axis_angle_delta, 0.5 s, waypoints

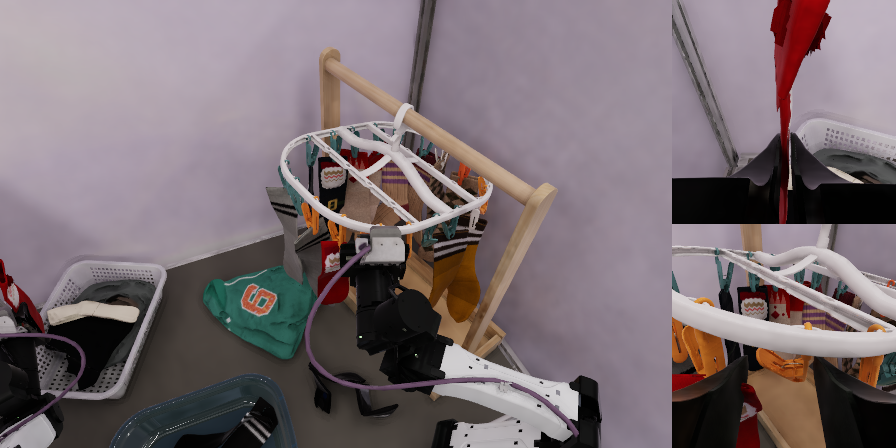R 298 -243 450, 91 -37 20, -38 -93 0, 50. L 535 407 268, 97 4 26, 6 -100 -7, 5. Camera -121 -16 1013, 62 -24 -74, -38 -93 -1

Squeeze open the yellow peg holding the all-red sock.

right rotation: -0.39 -0.36 0.85 0.1; gripper: 5.0
left position: 0.8 1.3 -1.5; rotation: -0.44 0.49 0.76 2.4; gripper: 0.0
